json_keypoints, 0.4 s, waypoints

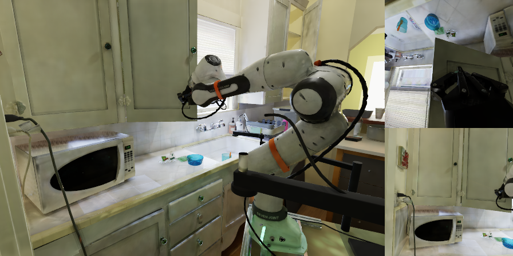R 461 -188 451, 63 -53 -57, 65 76 0, 0. Camera 8 795 549, 37 -90 -21, -93 -38 0
{"arm": {"points": [385.4, -124.3, 519.5, 454.3, -195.6, 451.2, 467.2, -180.4, 451.2]}}

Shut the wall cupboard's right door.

{"arm": {"points": [425.0, -201.1, 528.4, 500.4, -263.9, 458.7, 511.5, -247.3, 458.6]}}
